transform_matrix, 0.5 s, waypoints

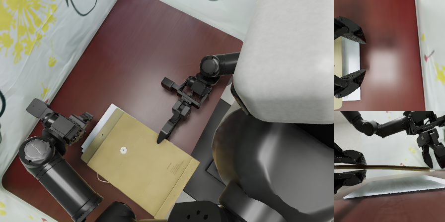R 203 148 78, 0 100 0, -13 0 -99, 11. L 472 284 43, 18 0 -98, 3 -100 1, 71. Camera 158 168 920, 10 -14 -98, -81 -59 0
right matrix: 0.991 -0.131 -0.003 0.203 0.003 0.002 1.000 0.148 -0.131 -0.991 0.002 0.078; gripper: 0.011
left matrix: 0.983 0.025 0.184 0.472 0.026 -1.000 -0.003 0.284 0.184 0.008 -0.983 0.043; gripper: 0.071

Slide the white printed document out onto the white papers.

right matrix: 0.991 -0.130 -0.006 0.204 0.006 -0.001 1.000 0.148 -0.130 -0.991 -0.001 0.077; gripper: 0.000
left matrix: 0.984 0.025 0.176 0.470 0.025 -1.000 -0.002 0.285 0.175 0.006 -0.984 0.040; gripper: 0.070
